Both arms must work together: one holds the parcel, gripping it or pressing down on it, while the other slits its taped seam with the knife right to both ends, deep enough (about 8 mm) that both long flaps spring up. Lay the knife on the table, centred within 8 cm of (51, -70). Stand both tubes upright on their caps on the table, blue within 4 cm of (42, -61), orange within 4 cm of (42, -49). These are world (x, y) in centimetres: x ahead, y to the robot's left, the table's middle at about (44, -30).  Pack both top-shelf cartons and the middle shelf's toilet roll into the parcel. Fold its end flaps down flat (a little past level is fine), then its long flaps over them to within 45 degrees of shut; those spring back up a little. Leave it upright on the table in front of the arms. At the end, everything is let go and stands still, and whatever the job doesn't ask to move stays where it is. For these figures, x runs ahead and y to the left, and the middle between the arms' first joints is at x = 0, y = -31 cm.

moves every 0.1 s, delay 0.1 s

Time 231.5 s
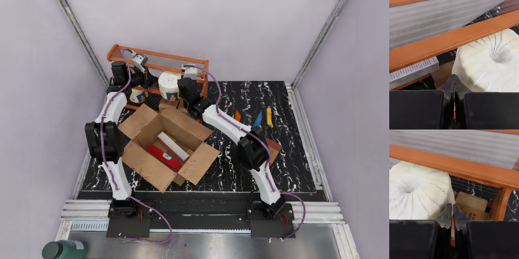C559 R481680424482521596598511516000 L448681434568522569573487432000

R487496502500495501500 L516494493500503499500
R484495500500494502500 L519492491501505498500
R482494501500493503500 L521490489501506498500
R484490499501494503500 L520487488502506498500
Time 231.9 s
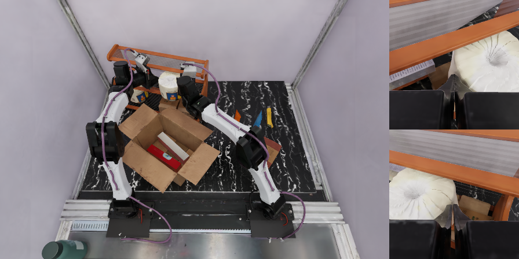C559 R479679425481520596598512517000 L450681434569523569572486432000

R486486497502495504500 L520483487502506498500
R487484491502495504500 L519482482503506498500
R488483487502495504500 L519480477503506498500
R490482477501495504500 L519479467502507498500
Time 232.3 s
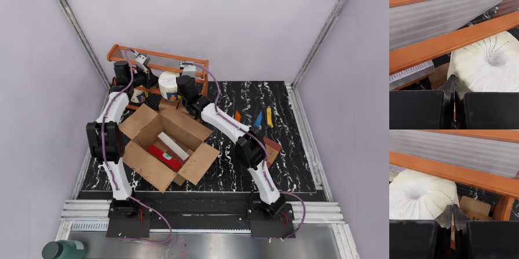C559 R479679425481520596598512517000 L450681434569523569572486432000

R491481468501496504500 L519479458501507498500
R491474458500495504500 L521476450499509498500
R490467454500495506500 L522476447497510498500
R491459456500495507500 L522472448496512498500
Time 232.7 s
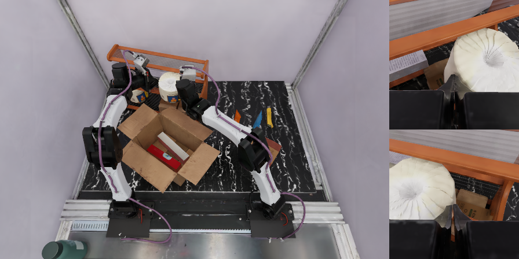C559 R480679419482522596598510516000 L451677427569523569572486432000

R494454458499496508500 L523470448495515499500
R495452459500497510500 L524469448496517499500
R496455458500497510500 L524467448497518499500
R496460454500498511500 L523466446500518499500
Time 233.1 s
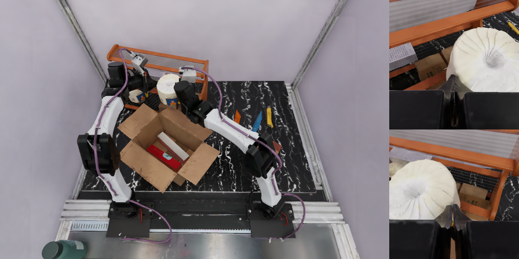C559 R480671409481523596598512516000 L452672418571527565570483431000

R496468450500498511500 L523466441502519498500
R497477446500498511500 L522471436502519498500
R498483445500498510500 L522479433501519498500
R499487446499498510500 L521490431499518498500
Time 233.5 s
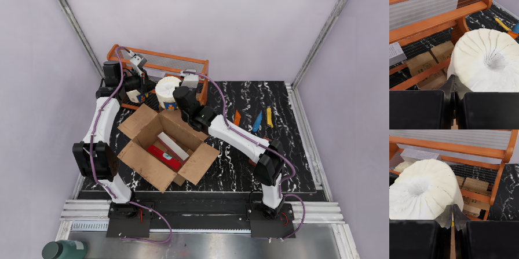C559 R481665395480522595597517516000 L453664408575527560565484426000

R499487448499499510500 L521499431496518498500
R499488464500499509500 L519501446496516497500
R500489464500500508500 L519501446496516497500
R501491462499500508500 L519502443495517497500
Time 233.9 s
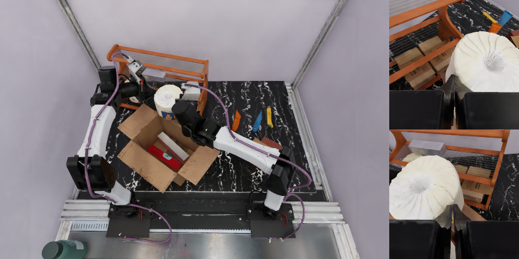C559 R481664381479522595596521517000 L455662396579528555560485422000

R500493469499500507500 L518503449495515497500
R501491463499500508500 L518500445496516497500
R502491461499500508500 L519499442497516496500
R503494469499500507500 L518502448496515496500
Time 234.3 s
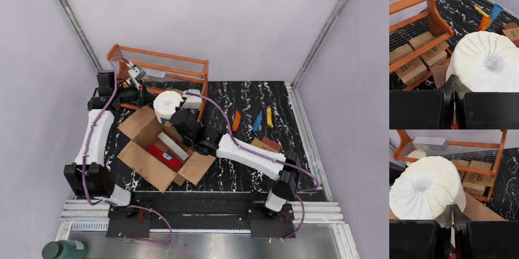C559 R481663371479522595596524516000 L456662388581530551556485419000

R502496467498500506500 L518502449496514496500
R503498469498502507500 L518503451497514497500
R502507470496503506500 L517511454495514497500
R501513472495503506500 L516516457495513498500
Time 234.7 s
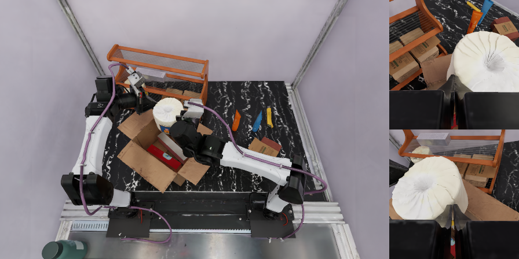C559 R481663362478522595595527515000 L457662379583531547553485417000

R501519483494504506500 L515522465495512498500
R503525491494506506500 L515528471494511498500
R503528495493507505500 L514531475494510498500
R501531497493508505500 L513532478494509498500
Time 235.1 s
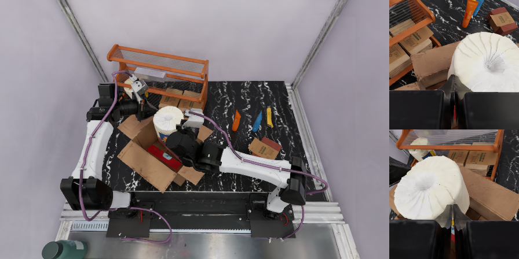C559 R481669356480526595594531511000 L458669375583534544551483416000

R499534497493508504500 L512531480495508498500
R498538497493508503500 L511531481496508499500
R498540497492509502500 L510532480495507500500
R498541497492510501500 L510534480494507500500
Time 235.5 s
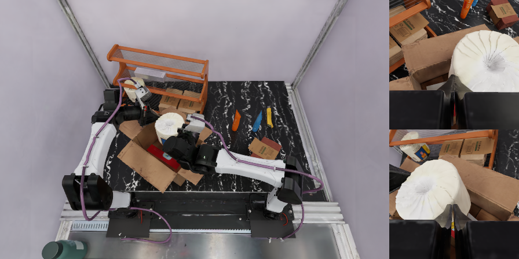C559 R482677355485531594594534503000 L458678373583538541551479416000

R497537497492510501500 L509533480494507500500
R496530496493510503500 L509533480493507500500
R494520497494509505500 L509532480493507500500
R493513497495508506500 L509531481493506500500
